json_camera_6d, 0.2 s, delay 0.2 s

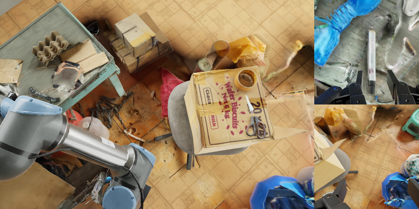R 584 248 712, 20 -23 95, 90 42 -9, 87. L -686 24 1253, -1 22 98, 32 -92 21, 37. Camera 1297, 0 -22 -97
{"right": {"position": [0.584, 0.248, 0.712], "rotation": [0.383, -0.877, -0.291, 0.902, 0.423, -0.086], "gripper": 0.087}, "left": {"position": [-0.686, 0.024, 1.253], "rotation": [-0.947, -0.313, 0.064, 0.320, -0.924, 0.208], "gripper": 0.037}}

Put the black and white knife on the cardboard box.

{"right": {"position": [0.584, 0.248, 0.712], "rotation": [0.383, -0.877, -0.291, 0.902, 0.423, -0.086], "gripper": 0.087}, "left": {"position": [-0.684, 0.025, 1.256], "rotation": [-0.948, -0.311, 0.070, 0.319, -0.925, 0.208], "gripper": 0.036}}
